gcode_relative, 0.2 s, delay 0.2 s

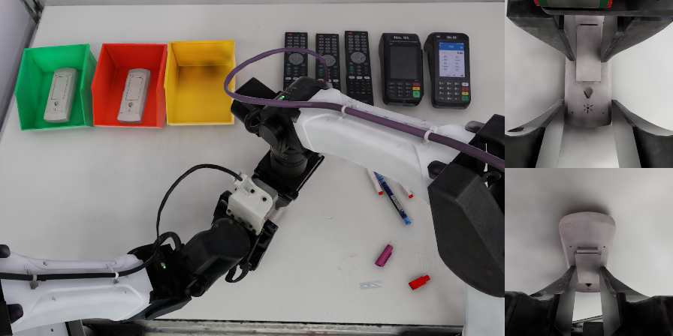R 251 -5 38, 4 0 -100, -59 -81 -2, 25. L 202 32 19, 68 -48 -56, -58 -81 -1, 49. Camera 1 3 703, 42 4 -91, 2 -100 -4

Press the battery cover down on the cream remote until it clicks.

T1 G91 G1 X0.0 Y0.0 Z0.0 A0.0 B0.0 C0.0 S21.7
T2 G91 G1 X0.0 Y0.0 Z0.0 A0.0 B0.0 C0.0 S30.4
